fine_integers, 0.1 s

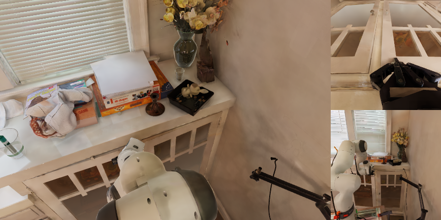R 696 -179 -139, 62 -15 -77, 24 97 0, 0. Camera 150 3 749, 54 -43 -72, -62 -79 0
69558,-17938,-13909,2937,24350,-1057,0

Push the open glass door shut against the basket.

69594,-18211,-13482,3048,24292,-1115,0
